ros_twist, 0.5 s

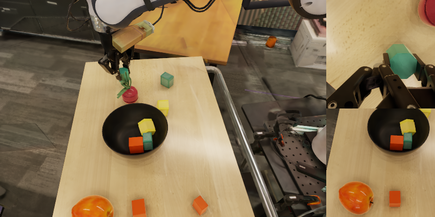R 666 -280 42, -9 6 -99, 67 74 -2, 37. Camera 594 339 552, -7 -66 -75, -99 10 0

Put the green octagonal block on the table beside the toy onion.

twist: {linear: {x: 0.000, y: 0.000, z: -0.026}, angular: {x: 0.00, y: 0.00, z: -0.01}}
gripper: {position: 0.053}
